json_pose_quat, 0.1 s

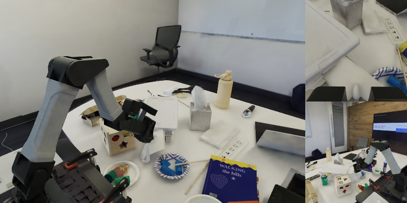R 468 39 110, 80 -11 -59, -13 -99 0, 7. Camera -23 -464 656, 64 63 -45, 70 -72 -2
{"arm": {"position": [0.468, 0.039, 0.110], "rotation": [0.032, 0.890, -0.059, 0.451], "gripper": 0.007}}

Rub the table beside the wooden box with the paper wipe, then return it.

{"arm": {"position": [0.468, 0.039, 0.113], "rotation": [0.032, 0.890, -0.059, 0.452], "gripper": 0.000}}
